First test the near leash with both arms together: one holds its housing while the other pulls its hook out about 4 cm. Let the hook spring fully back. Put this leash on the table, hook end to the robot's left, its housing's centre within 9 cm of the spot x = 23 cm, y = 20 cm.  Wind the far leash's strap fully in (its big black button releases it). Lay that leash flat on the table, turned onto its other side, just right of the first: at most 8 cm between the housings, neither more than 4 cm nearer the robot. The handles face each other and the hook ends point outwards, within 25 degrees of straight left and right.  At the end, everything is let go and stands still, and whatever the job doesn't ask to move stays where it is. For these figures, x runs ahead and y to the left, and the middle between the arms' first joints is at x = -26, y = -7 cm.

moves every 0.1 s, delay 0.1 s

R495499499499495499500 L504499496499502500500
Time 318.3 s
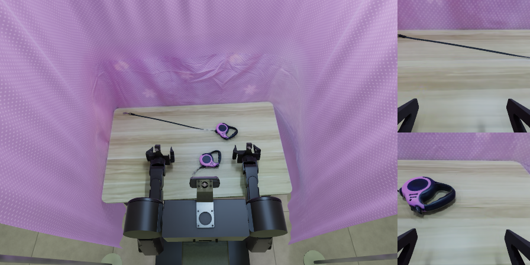C560 R563802401499536593600499502098e576798280 L450802397501537593600498500099e439799277

R487499497497490498500 L506499493498503501500
R484496495496484495500 L512496487498507502492
R476492494497478494500 L517496481496510502492
R474490494497476494500 L518494479496510502490
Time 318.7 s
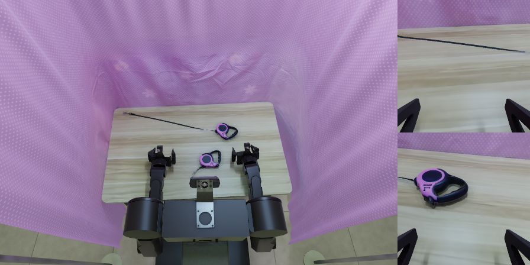C560 R558803399484542589598496519098e582797281 L454802394507541591600500492093e438798275

R474490496496476494500 L518492481497509502494
R474488498497476494500 L520493481497509501490
R474489497497477494500 L519495480497510501493
R476495495496477494500 L519497480496510502491
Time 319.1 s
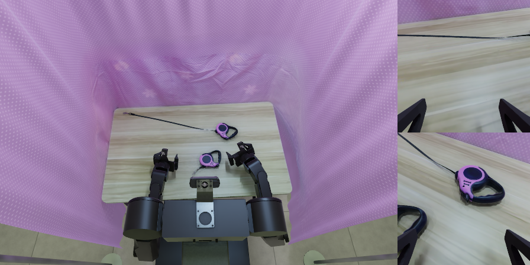C560 R548801396458550576585492552098e595792288 L462800387518547587598501479079e434797272

R475499495496476494500 L518498480496510502494
R478504496495477493500 L520499480497510501491
R479508496494478493500 L518501480496510502494
R479509496494478493500 L519504480496510502490
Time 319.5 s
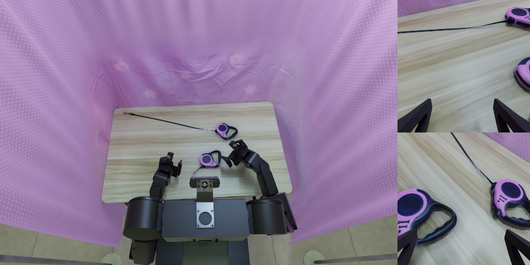C560 R536798392439556555561489579098e603786300 L470801379529553580594502465067e431796269

R479509496493478493500 L519503481497510502493
R480511497493478493500 L519507479495510502491
R480512497494478493500 L519508479495510501494
R481514496493479493500 L519508480496510501490
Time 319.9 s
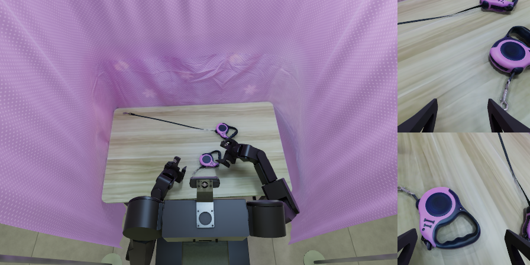C560 R526800388429565528529491595098e605780315 L478803372538558572587502452054e429795268

R480513496493479493500 L519509479496510502494
R482512498494482494500 L516507482496508501493
R481509499495485495500 L513505485497506501500
R486508498496490497500 L508503490498505501500
